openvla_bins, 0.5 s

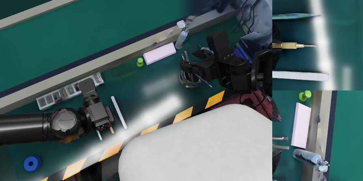R 196 -125 760, -35 -36 86, 84 -53 12, 52. L -115 127 819, 0 23 97, 91 -40 9, 11. Camera 846, 0 -23 -97

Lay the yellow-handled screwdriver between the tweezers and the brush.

128 128 128 128 128 128 144 127 128 129 128 127 127 62
